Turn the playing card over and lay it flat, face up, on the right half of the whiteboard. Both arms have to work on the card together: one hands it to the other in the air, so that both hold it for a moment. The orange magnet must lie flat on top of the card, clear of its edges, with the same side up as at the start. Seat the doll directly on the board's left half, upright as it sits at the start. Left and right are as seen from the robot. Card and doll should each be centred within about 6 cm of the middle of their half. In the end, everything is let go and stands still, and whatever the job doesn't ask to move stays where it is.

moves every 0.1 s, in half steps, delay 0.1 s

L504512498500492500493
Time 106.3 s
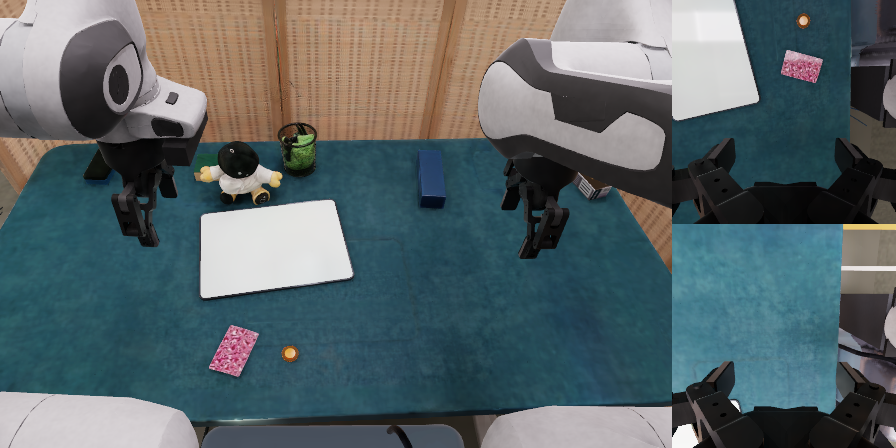C549 R567621353501600497501497400085e567532237 L444620354500600498496498400085e441533237

L508524496500482500493
L516548493500468500500
L525568489500456500500
L529584485500450500500
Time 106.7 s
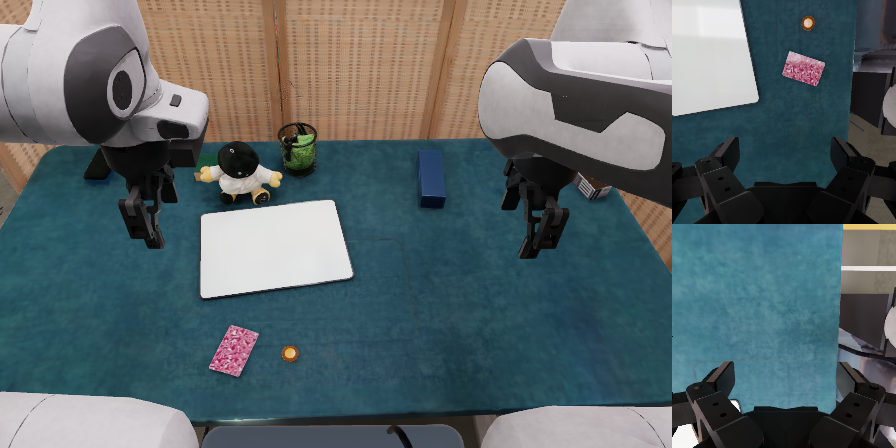C549 R567621353501600497501497400085e567532237 L445622354500600499505499400078e442533237

L527590485500446502500
L523592485500444502500
L521590487500442502500
L521590487500442500500
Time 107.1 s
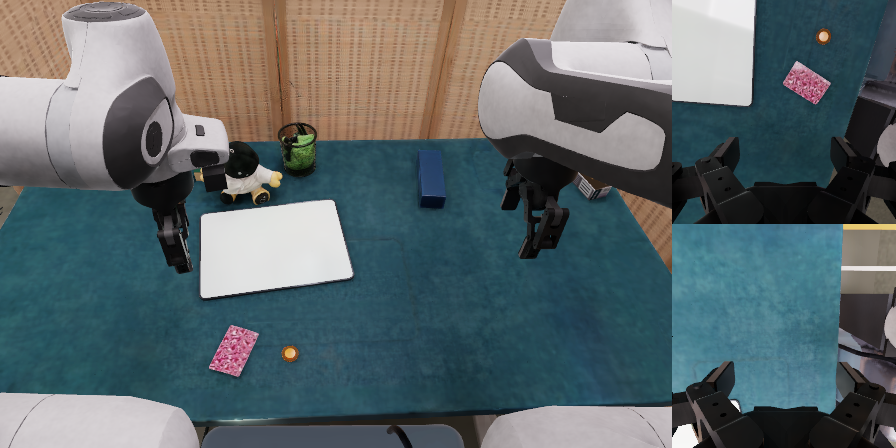C549 R567621353501600497501497400085e567532237 L450633352500600499530499404078e444532238

L521590487500442500500
L521590487500444500500
L521590487500444500500
L521590487498442502500
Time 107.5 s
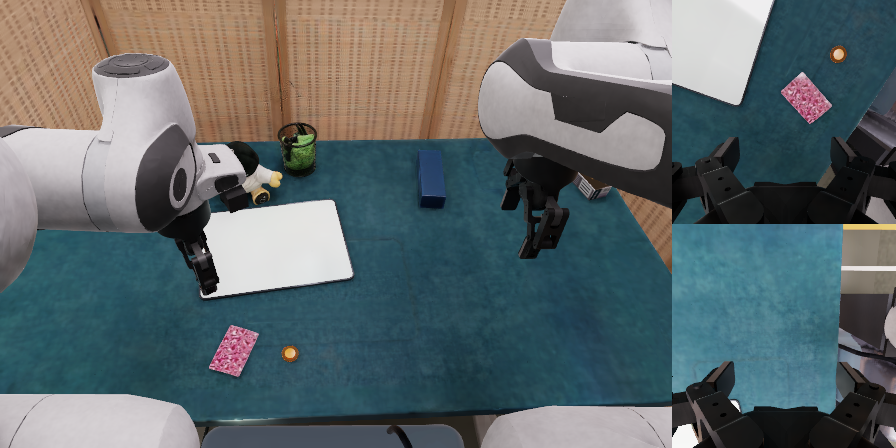C549 R567621353501600497501497400085e567532237 L454644350501600500554500416078e447531242

L521590487498442502500
L521590489498442502500
L523590489498444500500
L521586489498446500500
